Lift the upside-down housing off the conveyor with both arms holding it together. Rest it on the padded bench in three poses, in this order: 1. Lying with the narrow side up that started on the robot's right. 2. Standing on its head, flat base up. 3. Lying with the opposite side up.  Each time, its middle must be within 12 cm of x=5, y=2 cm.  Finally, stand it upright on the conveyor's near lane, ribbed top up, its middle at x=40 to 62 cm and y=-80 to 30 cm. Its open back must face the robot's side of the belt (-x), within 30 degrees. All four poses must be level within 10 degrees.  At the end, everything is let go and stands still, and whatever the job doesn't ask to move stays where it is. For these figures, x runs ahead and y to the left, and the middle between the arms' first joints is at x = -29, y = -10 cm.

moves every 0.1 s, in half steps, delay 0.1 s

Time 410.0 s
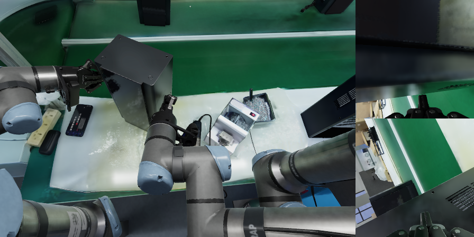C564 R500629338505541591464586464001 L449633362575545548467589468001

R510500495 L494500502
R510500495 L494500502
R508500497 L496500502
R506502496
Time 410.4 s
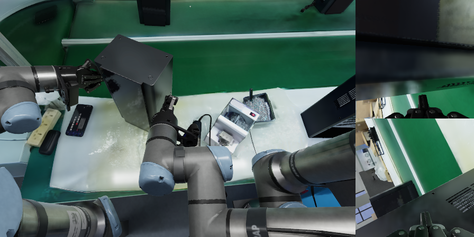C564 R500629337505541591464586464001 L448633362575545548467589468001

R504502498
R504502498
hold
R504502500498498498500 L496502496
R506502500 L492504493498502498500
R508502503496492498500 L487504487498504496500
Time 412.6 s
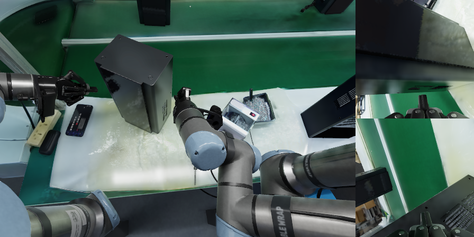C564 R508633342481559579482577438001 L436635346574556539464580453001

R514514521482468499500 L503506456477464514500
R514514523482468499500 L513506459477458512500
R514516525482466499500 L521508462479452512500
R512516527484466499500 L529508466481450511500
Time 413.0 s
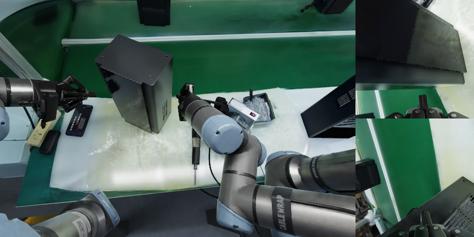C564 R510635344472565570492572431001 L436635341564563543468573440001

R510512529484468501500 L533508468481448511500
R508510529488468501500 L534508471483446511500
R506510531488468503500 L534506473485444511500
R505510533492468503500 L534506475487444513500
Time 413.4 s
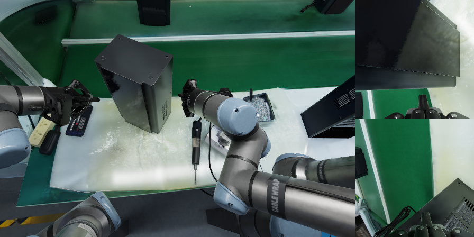C564 R511637347463570561502567426001 L440636337551570550479567429001

R505512533492468503500 L534504475487444513500
R505512535494466504500 L536504475489444513500
R503512536494466504500 L536502473491442513500
R503510538494464506500 L536502473493442515500
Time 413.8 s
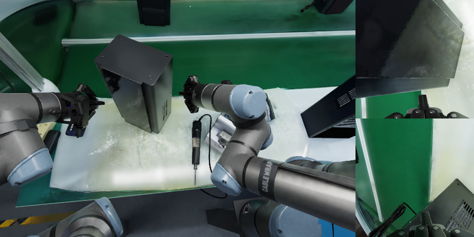C564 R512639350455571554511564424001 L444637335536575555491562422001

R503510538496464506500 L536502473493440515500
R503510538496464506500 L536502475495440516500
R503510540496462506500 L536504475497440516500
R503510540496462506500 L536506477501440516500
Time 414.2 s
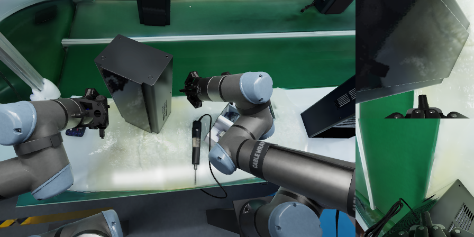C564 R513641355445572543522562425001 L448637331514579559508558419001

R503510542496460506500 L536508477503440516500
R499512542494460506500 L536510479507442515500
R497512542494458506500 L536510481509444515500
R489514541494458506500 L535512485513448513500
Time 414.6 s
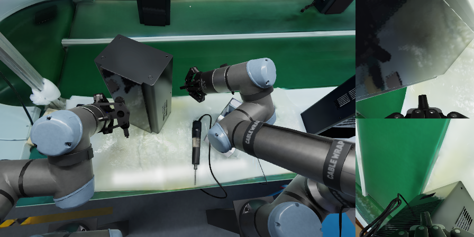C564 R512642359437571532534561429001 L453639328494580560524560423001

R483514539494460506500 L533514487513452511500
R475512536494464506500 L531514490515460507500
R471512532494468506500 L527514492516466505500
R466512529496472504500 L525514494514474501500
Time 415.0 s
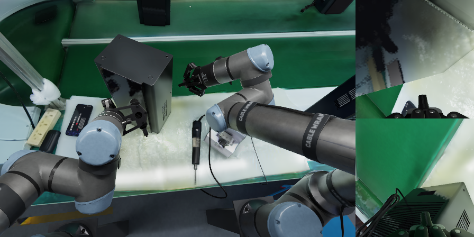C564 R510644363432571519544560433001 L456641327479576561535565432001

R464512525496474504500 L520514496514478499500
R460512523496476504500 L518514497514482497500
R458512521496478504500 L516514499512486495500
R458512521496480504500 L514514499512488495500
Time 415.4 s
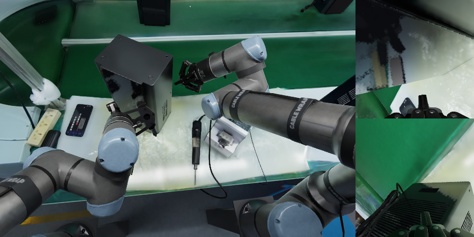C564 R506645366429570510550560437001 L459643327473572564541568440001

R456512519496482504500 L512516499513490493500
R456510519496482504500 L512516499513492493500
R454510519496482504500 L512516499513494491500
R455510517496482502500 L512518499513496489500
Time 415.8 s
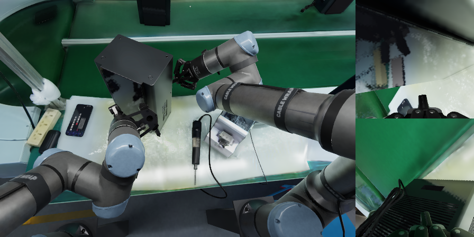C564 R501646367428569504554560440001 L460644327473570566545570444001

R455510517496482502500 L510516501513496489500
R455510515496484502500 L510518501513498487500
R457510513496484502500 L510516501511498487500
R465508511496488502500 L508514501509500489500
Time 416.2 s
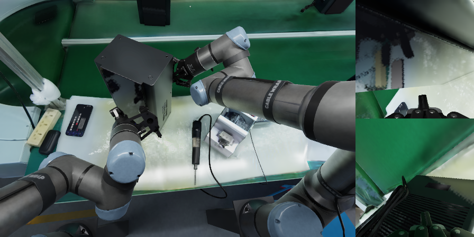C564 R495648369427568496558559444001 L461647327475568569550570449001

R467506509496488502500 L506514502509500489500
R469506510496490502500 L506514502509500489500
R471506510498490502500 L506512502509502489500
R477504508498492502500 L504510502507502490500
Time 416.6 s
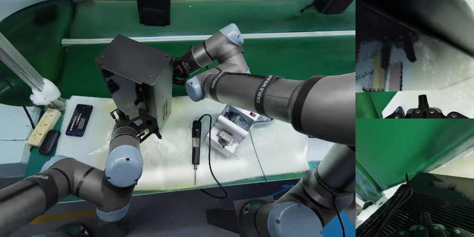C564 R491648370427567492560559446001 L462648327478566572553570452001

R479504508498492502500 L504510502507502490500
R479504506498492502500 L504510502507502490500
R479504506498494500500 L504510502507502490500
R479504506498494500500 L502510502507502490500
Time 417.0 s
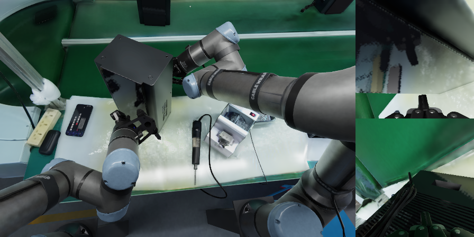C564 R489649370426567489561559447001 L463649328482565574555569453001

R481504507 L502508500505502490500
R483504507498494500500 L502508500505502490500
R483504507 L502506500505502490500
R485504507 L502506500505502492500
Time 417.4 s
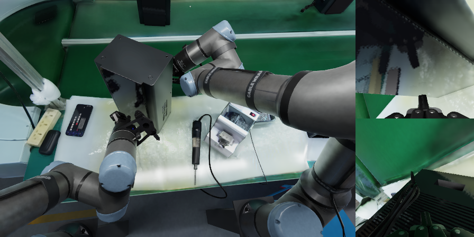C564 R487649371427567487563558448001 L463650328485564575558568454001

R486504505498496502500 L502506500505502492500
R488502505498496502500 L502506500503502492500
R488502505 L502506500502502494500
R490502505500496500500 L502506500502502494500
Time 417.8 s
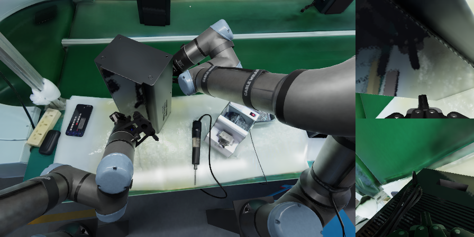C564 R485649371427566485563558449001 L463651328488563576559566455001

R490502505 L500506500502502494500
R490502505500496500500 L500504500502502494500
R490502505 L500504500502502494500
R492502503 L500504500502502494500
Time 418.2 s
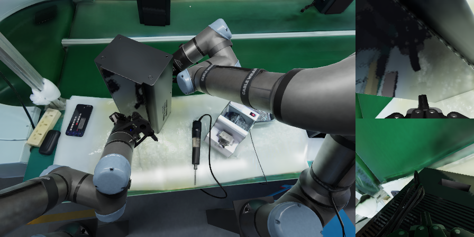C564 R484649372427566484564558450001 L464652329490563577561565455001

R492502503498496500500 L502504500502502494500
R492502503 L502504500502502496500
R492502503 L502504502502502496500
R490502505 L502504502502502496500
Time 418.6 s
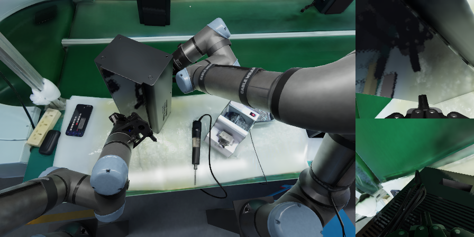C564 R483649372427566482565558451001 L464652329492562578562564455001

R490504505500498500500 L500504502502502496500
R492502505
R494502504
R496502504
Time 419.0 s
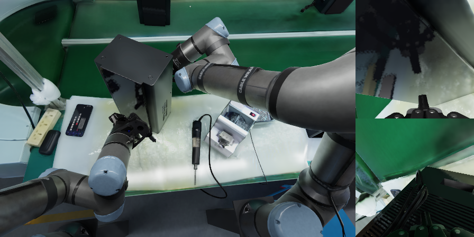C564 R483650372427566482565558451001 L464653329494562579562564455001

hold
hold
hold
hold
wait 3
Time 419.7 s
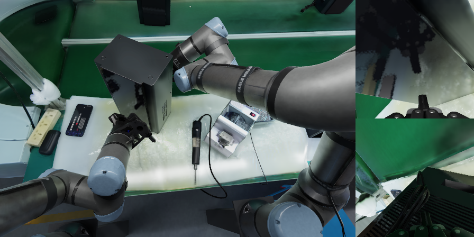C564 R482650372427566482565558451001 L464653329494562578562564455001

hold
R500500496 L504500502
R499500492500498500500 L508500507
R497500490 L509500509
R495502486 L509502511500498498500
R495500486500496500500 L509502511
R495500486 L509502511
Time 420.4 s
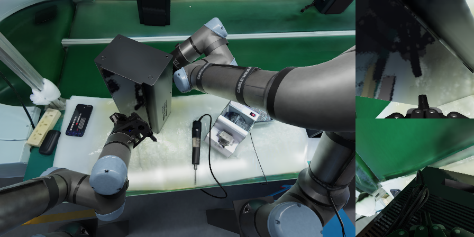C564 R482650371428566481566558452001 L465653330494562579563564455001

R495498490 L507502511
R497500490 L505502510
R497498490 L505500508
R497498490 L505500508
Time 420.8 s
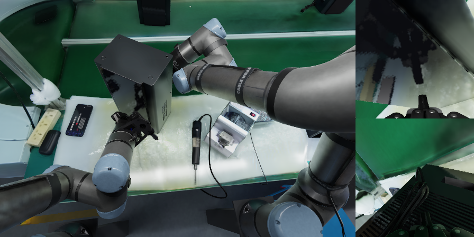C564 R481650370428566480566558452001 L465653331493562578563563455001

R499498492 L504500506
R499498492 L504500506
R498498494 L504500506
R497498492 L504500506
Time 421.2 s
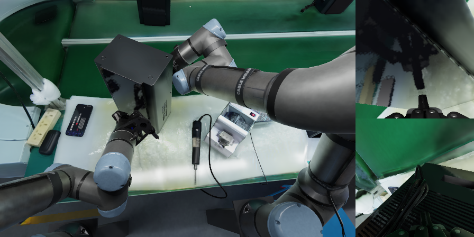C564 R481650369428566480566558452001 L466653332493562578563563455001

R496498494 L502500504
R496498494498498500500 L502498504502498500500
R497498492 L502498504
R497498492 L502496504
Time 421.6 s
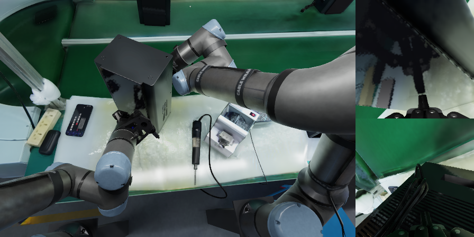C564 R480650369428566480566558452001 L466653332493562578563564456001

R495498492 L504496504
R495498490 L504494506
R495498490 L504494506
R495498490 L504494506
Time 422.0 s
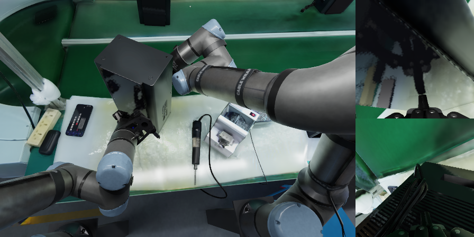C564 R480650369428566480566557452001 L466653332492561579563564456000

R495498490 L504494504
R495498490 L504494504
R495498490 L504494504
R495498490 L504494504
R495498490 L504494504
R495498490 L504494504
R495498490 L504494504
R495498490 L504494504
R495498490 L504494504
R495498490 L504494504
R495498490 L504494504
R495498490 L504494506
R495498490 L504494506
R493494489498498502500 L504492506504502498500
R493490489500498504500 L503488508
R493484489 L503484508
R493480489 L503478508
R493476491 L505474508
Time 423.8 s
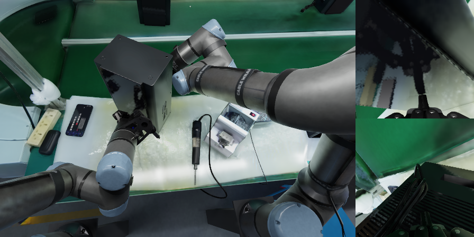C564 R480650369428566480566558452001 L466652332492561579563564457000

R493472491 L505472508
R493476491 L505476510
R495482492 L505478508
R495488490 L505484508
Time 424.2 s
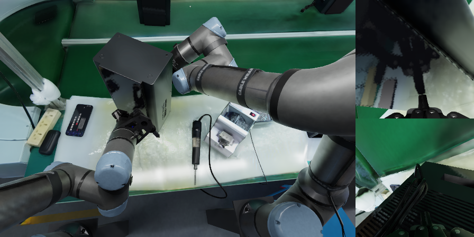C564 R480648369427566480566558453001 L466650332492561579563564457000

R495490490 L505488508
R495492490 L505490508
R495492490 L505490508
R495494490 L503490508
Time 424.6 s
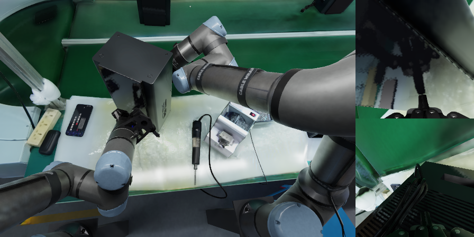C564 R480647369427566480566558453001 L466650332492561579563564456000

R495494490 L503490508
R493494489 L503492508
R493494489 L505492508
R495494490 L503492508
R495494490 L503492508
R495496490 L503492508
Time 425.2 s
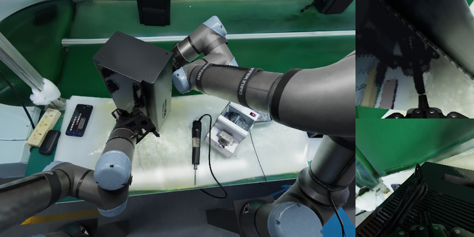C564 R480647369427566480566558453001 L466650332492561579563564457000

R495496490 L503492508
R495496490 L505492508
R493494489 L505494508
R495496490 L505494508
R495496490 L505492508
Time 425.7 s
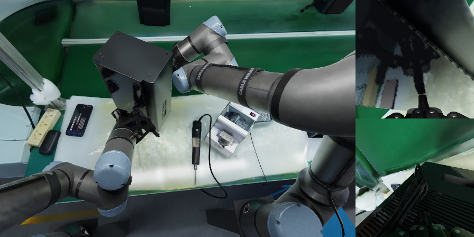C564 R480647369427566480566559453001 L466650332492561579563564456000

R495496490 L506492506
R495496488 L504490506
R495494486496500498500 L504488506502502496500
R495490484496500496500 L504488504501504492500
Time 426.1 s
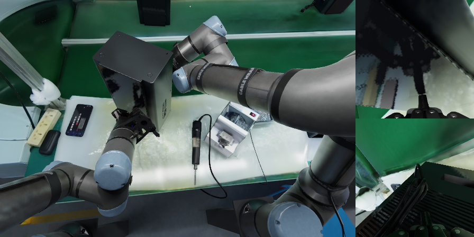C564 R480647369427566480566558453001 L466650332493561579563564457000

R498486480493504489500 L502482500497506488500
R498482474491506485500 L500478496493510481500
R500476468488510479500 L501470490490514475500
R503472462484512473500 L499466484488516469500
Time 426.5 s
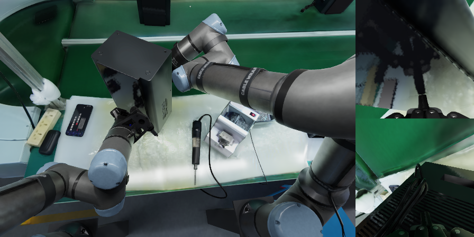C564 R481646368430569480568554449001 L466648332498563578565560453000

R506470454481516466500 L498462480485518465500
R506468450479516464500 L498460476483520463500
R506468448477518462500 L498460474481522460500
R506470448475518462500 L498460474479522458500
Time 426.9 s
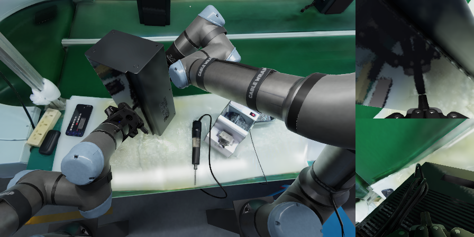C564 R483643364439577478570539441001 L465645329513568572569546444000

R504474446475520462500 L496464474477522458500
R504476446473520462500 L496466474477522458500
R504480448473520464500 L494468477477520460500
R504482448473520464500 L494470477477520460500
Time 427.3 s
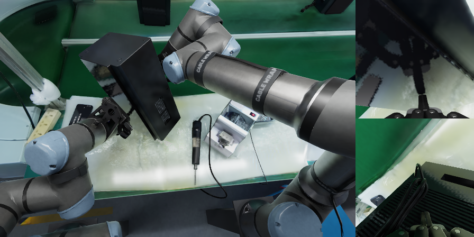C564 R484641359451583475570521431001 L465642325530572562570528434000

R502486448471518466500 L492474477477520462500
R502490448471518466500 L492478477477520462500
R500494448468518467500 L492484477475520462500
R500498448468520467500 L492488477473522462500
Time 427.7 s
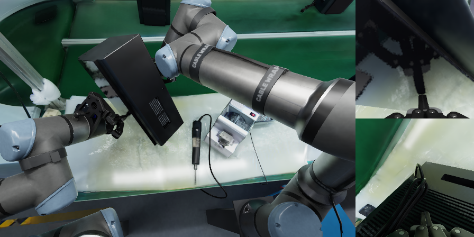C564 R486640354461586468566502424001 L463641322546573551567509426000

R500506448466520467500 L490492479471522464500
R498510448466520467500 L490496479471522464500
R498514448466520467500 L488502479471520466500
R496516450466520469500 L487506481470520468500
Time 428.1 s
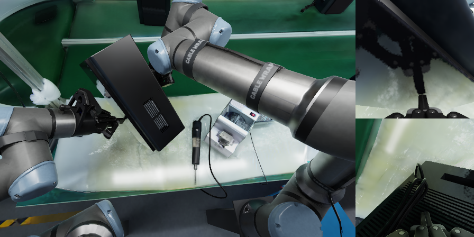C564 R487641349470586460558483420001 L462641319560571536560489421000

R496520450466518471500 L487510481470518468500
R494522451468518473500 L487514483470518470500
R494522453468518475500 L487518485470518472500
R491524455468518477500 L487520485470516474500
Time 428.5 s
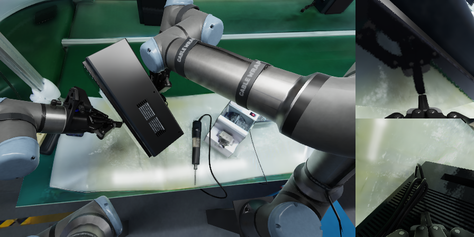C564 R488644344477584450548465419001 L460643316571567521551472419000

R491524455467516479500 L487522487470516476500
R489526457469516480500 L487524487472516476500
R489528457469516482500 L487524487472516478500
R489528459469516482500 L487526489474514478500
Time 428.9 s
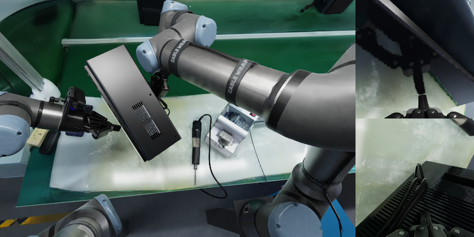C564 R488648340481579441538451422001 L459646314579561507542456420000

R487528461471516484500 L487526489473514480500
R487528461471514484500 L487528491473514480500
R487530463471514484500 L487528491473512482500
R487530463471514486500 L489530491473512482500
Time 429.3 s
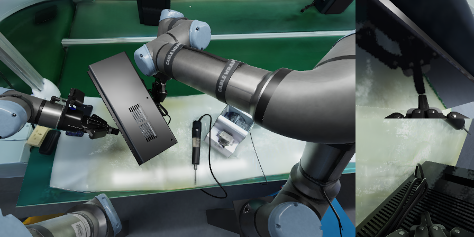C564 R488652336484573434529439426001 L457650312583555495532444424000

R487530465471514486500 L489530491473512482500
R487530467473514486500 L489530493473512484500
R486522473479512490500 L492522495481510486500
R486522475481512490500 L494522496481508488500
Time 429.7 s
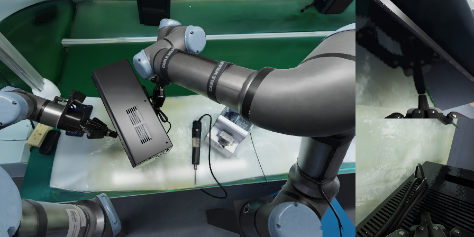C564 R488656332485566427521429432001 L455654311586548485525434429000

R486520477481510492500 L494520498483508489500
R488518479482510495500 L496518498485506491500
R488518479482510495500 L496518498485506491500
R486518479482510495500 L496518498485506491500
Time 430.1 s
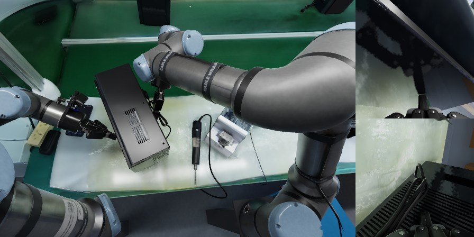C564 R487659330484561423515424437001 L454656310587544478519428433000

R487514481484508495500 L496514500487506493500
R487516485488506497500 L498516500490504493500
R489516487492504499500 L500516502494502496500
R489512491 L502512502
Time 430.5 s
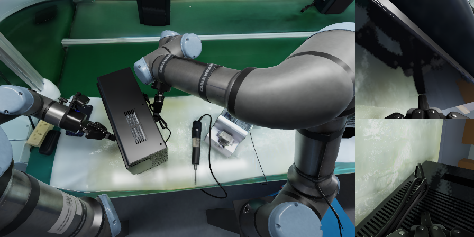C564 R487661329483557420512421440001 L453659309588540474516424437000

R489512493 L504512504
R488510495 L504512504
R492508497 L502510504
R496506498500500500500 L500508502
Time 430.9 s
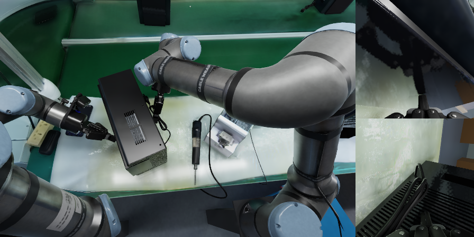C564 R487663329483557419512420441001 L453660309588540473515424437000

R498504498 L500506500
R500504500 L498504500
R502504500
R506504500 L496502500
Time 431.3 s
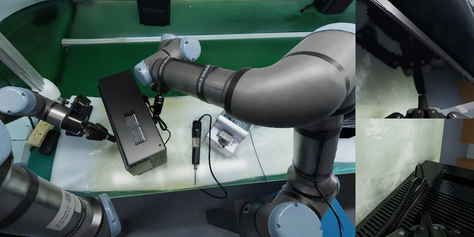C564 R487663329483557420512420441001 L453661309588540473515424437001

R506504500
R506504500 L496502500
R508504501 L494502498
R510504503 L494502498
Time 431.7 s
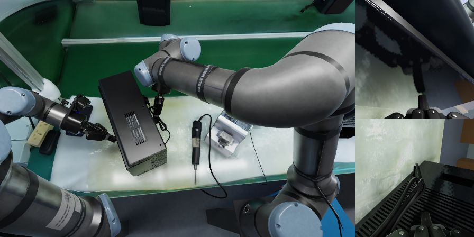C564 R487663329483557420512420441001 L453661309588540473515424437001

R510504503 L494500498
R510502503 L492500497
R508502503 L492500497
R508500503 L492500495
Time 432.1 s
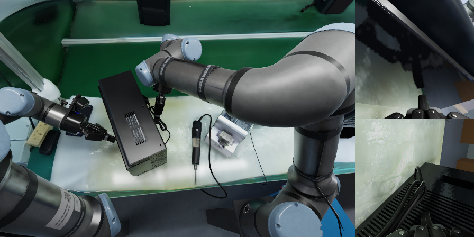C564 R488664329483557420512420441001 L452661309588539473515424437001

R508500503 L492500495
R508500503 L492500495
R506498502 L494500498
R504498502 L496500498
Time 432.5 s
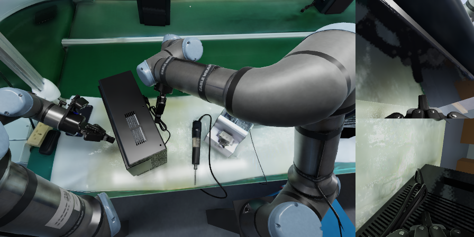C564 R489664329483557420512420441001 L451661308588539473515424437001

hold
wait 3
R494500500500500498500 L504502502
R488500499500498496500 L510504503
R484500499 L512506505500498502500
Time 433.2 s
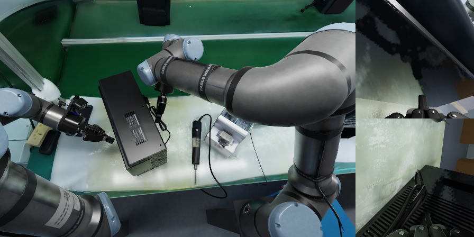C564 R490664330483557419511420441001 L451661308588539474515424437001

R482502497 L514506505
R484502495 L513504507
R486502495 L513502507
R487502493 L511500507
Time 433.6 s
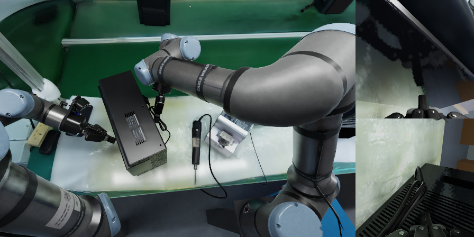C564 R488664329485557419511420441001 L452662309588540474516424437001

R486500495 L510500505
R486500495500500502500 L510500505
R486496495 L508498505500498498500
R488494497 L506496504
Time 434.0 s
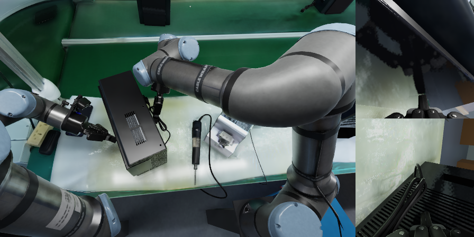C564 R487664329485557419511420441001 L453662309588540474516424437001

R488490497 L506492504
R488486497 L506488504
R488480497 L506482504
R488476495 L504478504
R488478495 L504482506
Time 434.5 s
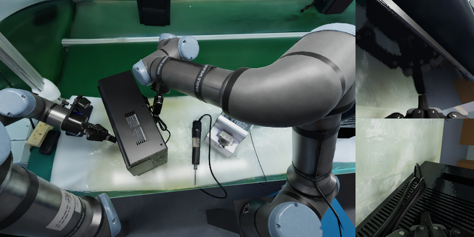C564 R487663329485557419511420441001 L453660309588539474516424438001

R488482495 L504486506
R488486495 L504490506
R488490495 L504494506
R488492495 L504496506
